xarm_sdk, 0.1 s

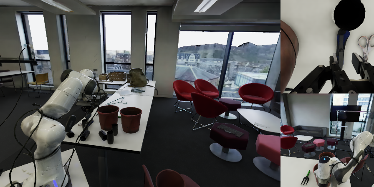R 355 600 124, 2 2 -100, -77 63 0, 31. Camera 38 -740 735, 56 78 -28, 82 -57 3
arm.set_servo_cartesian([354.8, 599.9, 124.2, -179.8, 1.8, -129.4])
arm.set_gripper_position(304)

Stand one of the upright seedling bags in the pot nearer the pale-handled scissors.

arm.set_servo_cartesian([333.0, 556.8, 140.2, -179.7, -0.3, -124.8])
arm.set_gripper_position(301)
